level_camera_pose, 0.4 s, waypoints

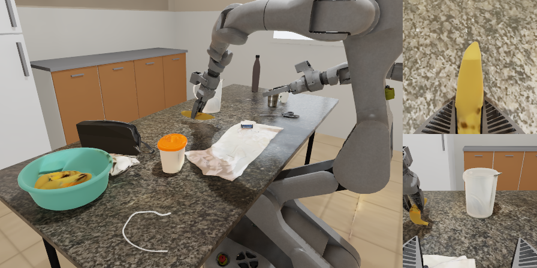R 332 324 1264, -75 38 54, 59 1 81, 118. L -28 448 1279, -34 91 24, 55 -2 83, 32. Camera 505, 0 40 92, 100 0 0
R583581566425538554559501581118 L493612570466591524555498583032

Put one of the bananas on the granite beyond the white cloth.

L495621573467591524557499582048
